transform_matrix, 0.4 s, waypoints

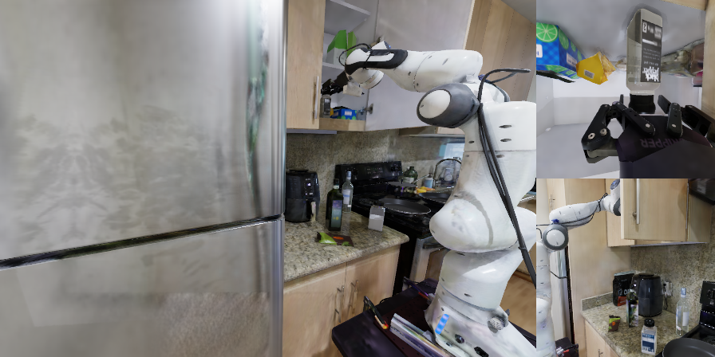R 711 -58 801, 94 15 -30, -16 99 0, 76. Camera -155 665 499, 91 -37 -20, -38 -93 -1
matrix: -0.301 -0.157 0.941 0.711 -0.045 0.988 0.150 -0.058 -0.953 0.003 -0.304 0.801; gripper: 0.076

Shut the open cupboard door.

matrix: -0.288 -0.158 0.945 0.713 -0.043 0.987 0.152 -0.059 -0.957 0.003 -0.291 0.804
